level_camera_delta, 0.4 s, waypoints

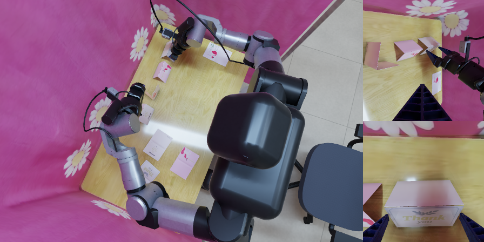R -53 1133 586, -47 86 18, 36 0 93, 95. L -167 931 313, 11 66 74, 30 -73 61, 0. Camera 1193, -1 99 17, 100 1 0

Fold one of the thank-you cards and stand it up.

R500501499500501500509 L500500500500500500571
